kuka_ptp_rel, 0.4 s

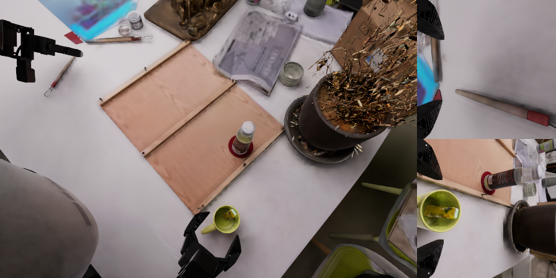R joints 68 -25 -7 -141 -25 12 -15, 242 -285 116, 81 -1 -59, -1 -100 0, 92. L joints 28 75 3 -90 -83 -23 -14, 395 565 55, 53 8 -84, -33 94 -12, 92. Camera 223 -243 797, 26 20 -94, 61 -80 0

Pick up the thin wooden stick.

L: PTP_REL {A1 -0.35, A2 3.36, A3 -3.11, A4 2.48, A5 -3.60, A6 -3.02, A7 3.06}
